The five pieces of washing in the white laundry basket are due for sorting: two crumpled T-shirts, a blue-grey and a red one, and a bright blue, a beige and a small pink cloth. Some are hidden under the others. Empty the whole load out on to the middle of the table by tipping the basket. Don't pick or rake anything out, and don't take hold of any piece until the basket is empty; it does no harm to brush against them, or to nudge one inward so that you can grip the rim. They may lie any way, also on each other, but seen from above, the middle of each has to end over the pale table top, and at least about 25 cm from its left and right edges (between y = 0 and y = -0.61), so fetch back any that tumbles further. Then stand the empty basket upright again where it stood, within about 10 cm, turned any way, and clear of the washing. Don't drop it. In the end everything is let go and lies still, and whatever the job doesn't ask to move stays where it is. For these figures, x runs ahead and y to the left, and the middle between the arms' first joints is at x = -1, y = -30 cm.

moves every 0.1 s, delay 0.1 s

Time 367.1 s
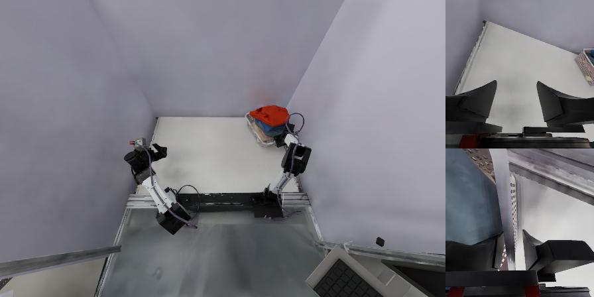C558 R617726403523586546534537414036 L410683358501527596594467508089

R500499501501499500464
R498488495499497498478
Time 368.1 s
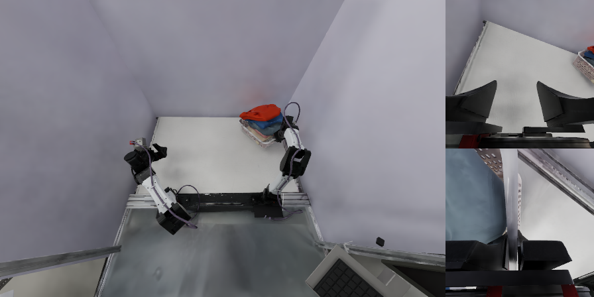C558 R608709398524587542557522421011 L410683358501527596594467508089

R488422495502482481490
R486418497503480480490
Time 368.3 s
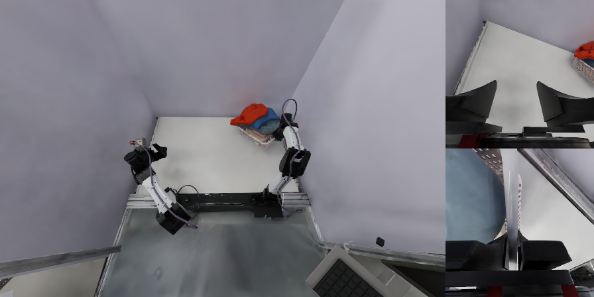C558 R606703397526588541566515426011 L410683358501527596594467508089

R483422500503481481490
R482425505505483482490
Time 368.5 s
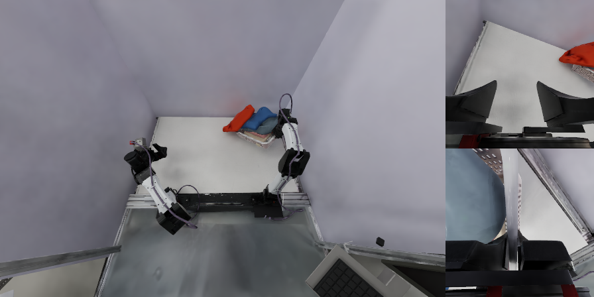C558 R603695395530587540576503435011 L410683358501527596594467508089

R482429512507485483490
R483434516508487483490
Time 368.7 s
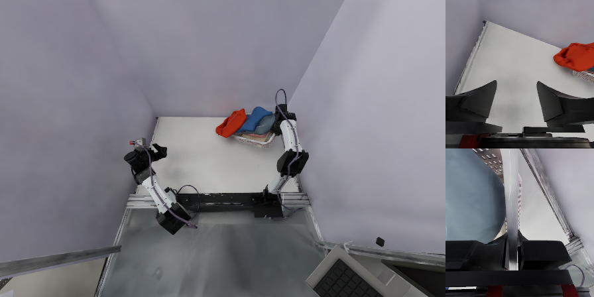C558 R599686395533585540584493446011 L410683358501527596594467508089

R482439516508488482490
R482442514508489482490
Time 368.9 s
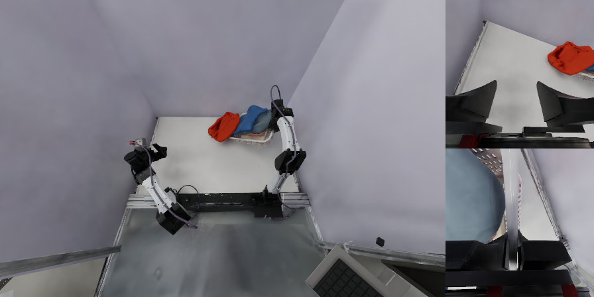C558 R595680398537583543588484456011 L410683358501527596594467508089

R481446512509489481490
R481448511509489481490
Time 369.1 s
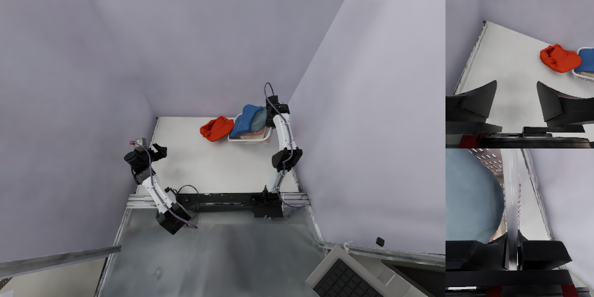C558 R591675400540579546590475465011 L410683358501527596594467508089

R481450511511490480490
R483451512513491479490
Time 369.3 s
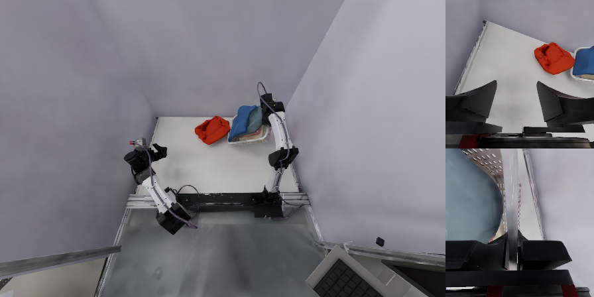C558 R585671402542576550591466476011 L410683358501527596594467508089

R483452513515492478490
R482451514517493478490
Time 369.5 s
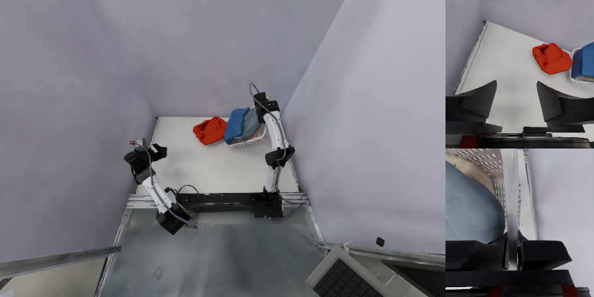C558 R579668404544572554589457485011 L410683358501527596594467508089

R480448519521493478490
R478445522524494479490
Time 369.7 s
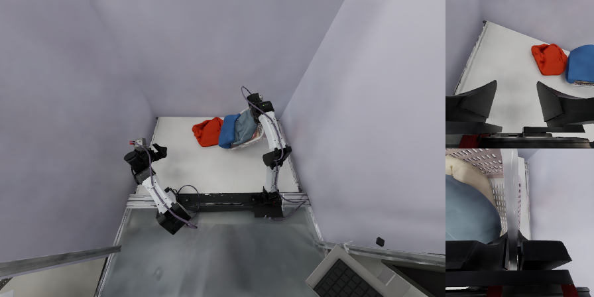C558 R574666405546567558585447494011 L410683358501527596594467508089

R490449519524499486490
R489452517523500486490
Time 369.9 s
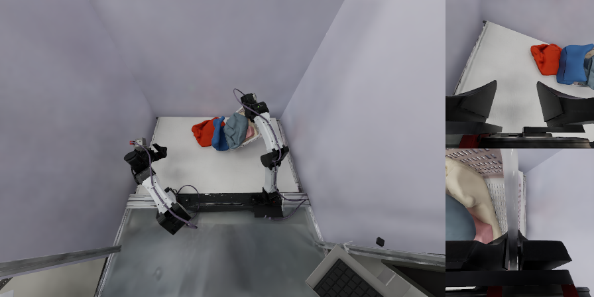C558 R568662407546560566580440499011 L410683358501527596594467508089

R488455515522500486490
R491459513521502487490
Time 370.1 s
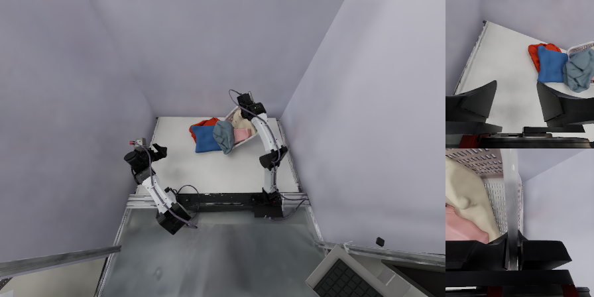C558 R562658410544552573576435500011 L410683358501527596594467508089

R486460511521501486490
R485459509521500485490
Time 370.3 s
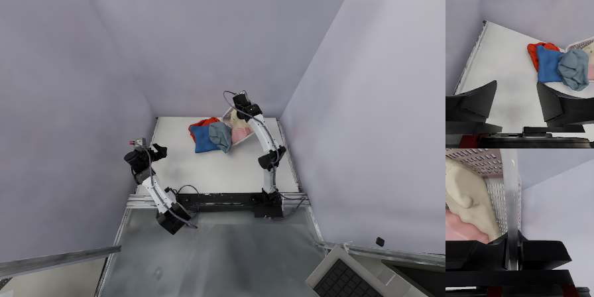C558 R558656412544547577573431501011 L410683358501527596594467508089

R489458507521501488490
R486451502523500488490
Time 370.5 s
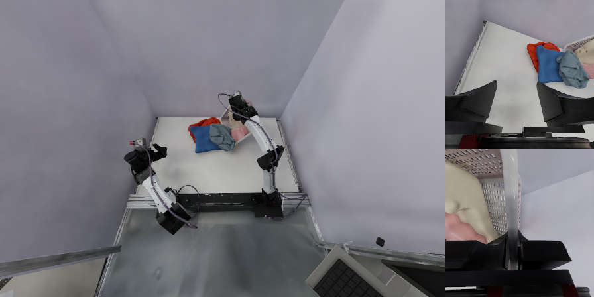C558 R552657415543541581567425503011 L410683358501527596594467508089

R485442498526499490490
R490444495524500492490
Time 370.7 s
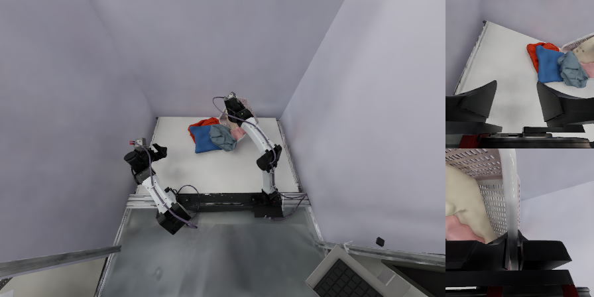C558 R547656417540534585561421503011 L410683358501527596594467508089

R487441492525499492490
R485438490527498493490
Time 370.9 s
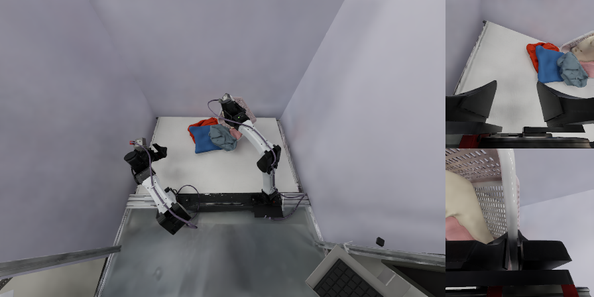C558 R541654417537527589554416503011 L410683358501527596594467508089

R493441488525500497490
R491437483527499498490
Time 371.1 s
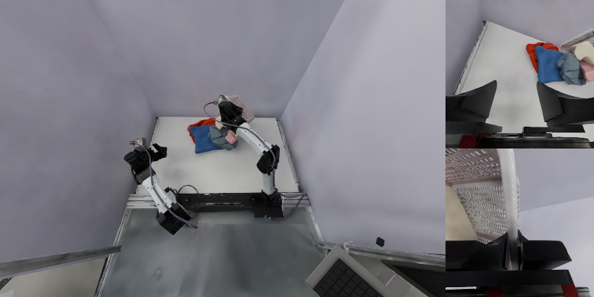C558 R535652418533519592546411501011 L410683358501527596594467509089

R491434481529497498490
R490433477531495497490
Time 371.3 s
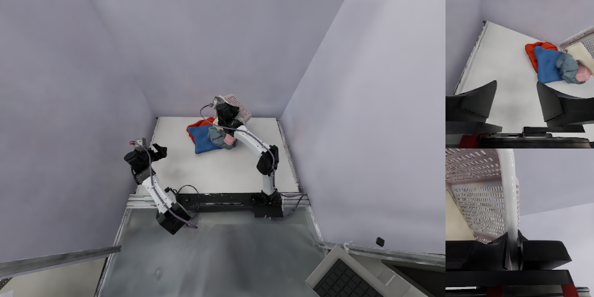C558 R530650418529512595540408499011 L410683358501527596594467509089

R489432474532494497490
R490432473533493497490
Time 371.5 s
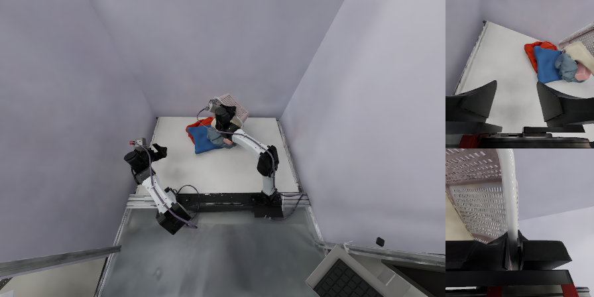C558 R524648416524502597533406494011 L410683358501527596594467509089

R491432473533492497490
R490437473532490495490
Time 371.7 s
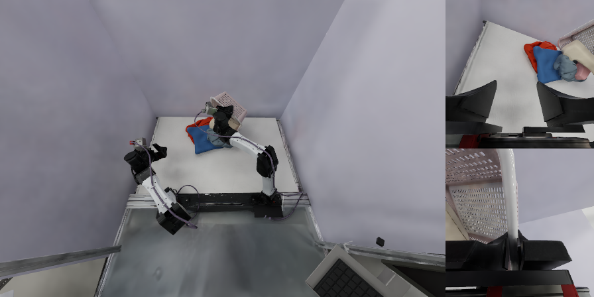C558 R520644414520490598529405485011 L410683358501527596594467509089

R489444475530489493490
R494456480524491494490
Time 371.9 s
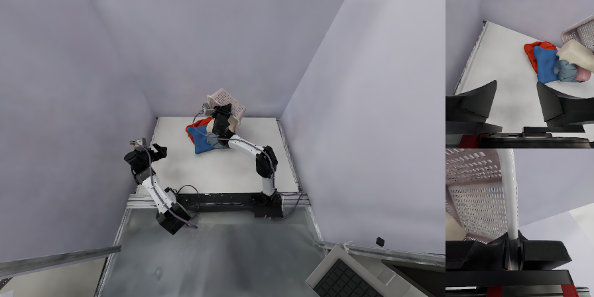C558 R517638412515478596527407475011 L410683358501527596594467509089

R495464484521492492490
R495472487519493490490
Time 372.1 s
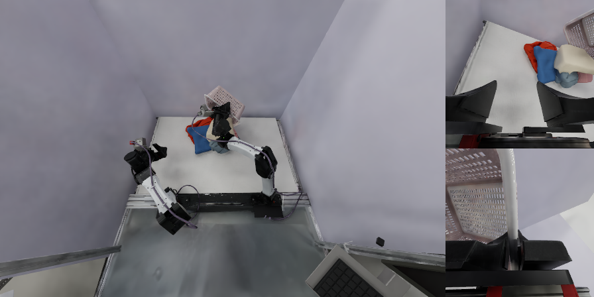C558 R514633409510468594526410467011 L410683358501527596594467509089

R493480490517494488490
R493487492513495489490
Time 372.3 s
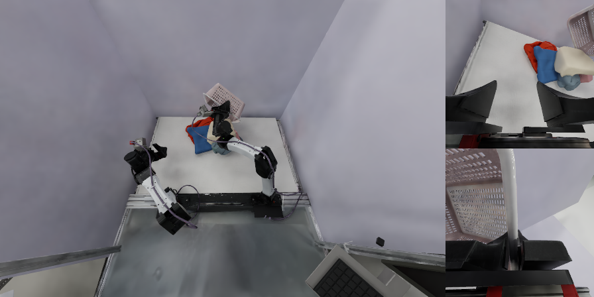C558 R513628407506459591524412459011 L410683358501527596594467509089

R492491494512495489490
R490495496510495488490
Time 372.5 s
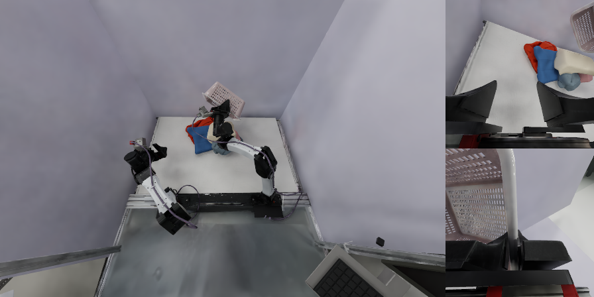C558 R513626406504455589524414455011 L410683358501527596594467509089

R488498497510495487490
R488499498510495487490
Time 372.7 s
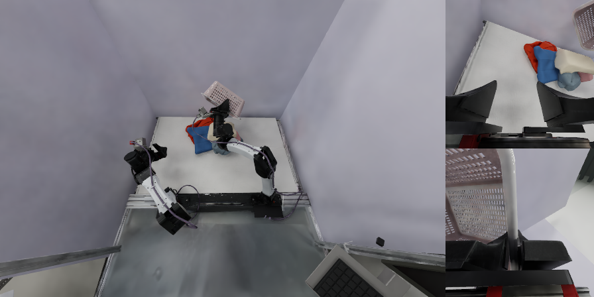C558 R512625405501451587522415452011 L410683358501527596594467509089

R488500497510495487490
R492500498508496489490
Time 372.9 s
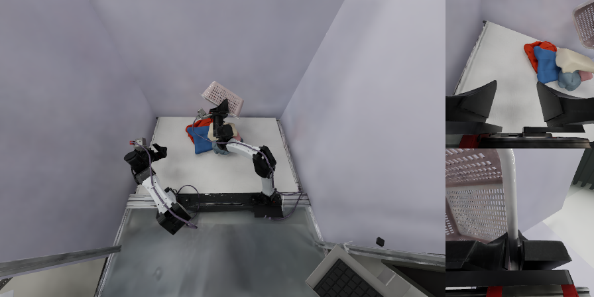C558 R510625405498448585520416449011 L410683358501527596594467509089

R495500499506497491490
R498501500504498493490
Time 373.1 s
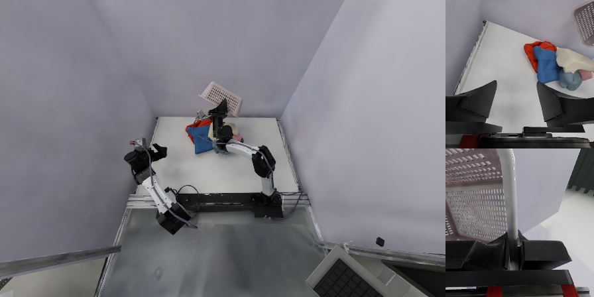C558 R508625404495446584518417447011 L410683358501527596594467509089

R500502501503498494490
R500503502502499494490
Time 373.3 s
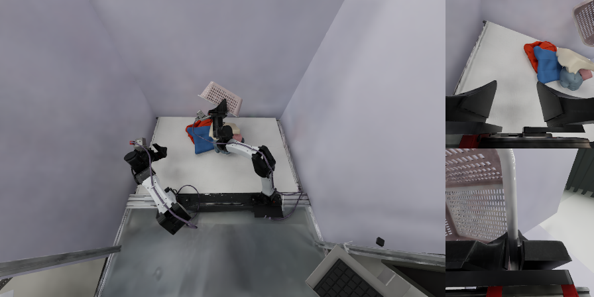C558 R508624404494444583518418446011 L410683358501527596594467509089

R500504502502499494490
R501502501502499495490
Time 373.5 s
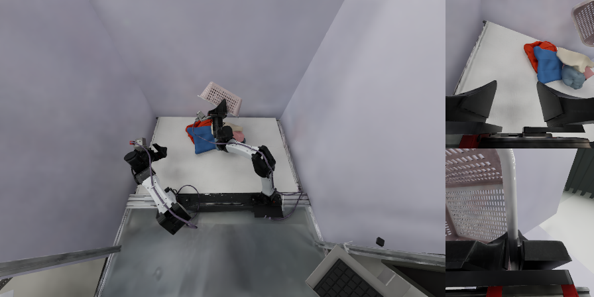C558 R507625404492444583517418446011 L410683358501527596594467509089

R502499500501500497490
R504496500
